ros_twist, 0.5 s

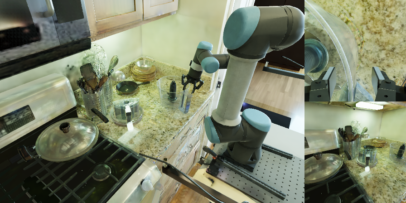R 415 -174 112, 18 8 -98, -90 -38 -20, 42. Camera -47 757 755, 51 -63 -59, -78 -63 0

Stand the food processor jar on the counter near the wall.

twist: {linear: {x: 0.000, y: 0.000, z: 0.000}, angular: {x: 0.00, y: 0.00, z: 0.00}}
gripper: {position: 0.002}
